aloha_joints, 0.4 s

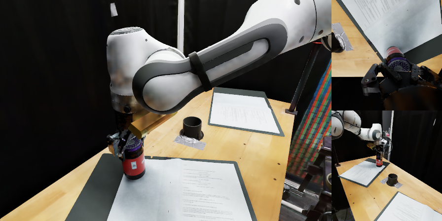R joints 29 62 4 -52 -7 119 32, 699 415 97, 10 1 -99, -1 100 0, 72. Camera 358 661 474, 55 -67 -50, -77 -63 -1
[0.513, 1.086, 0.062, -0.905, -0.117, 2.083, 0.562, 0.82]

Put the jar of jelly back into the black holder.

[0.509, 0.983, 0.063, -0.940, -0.115, 2.016, 0.558, 0.35]
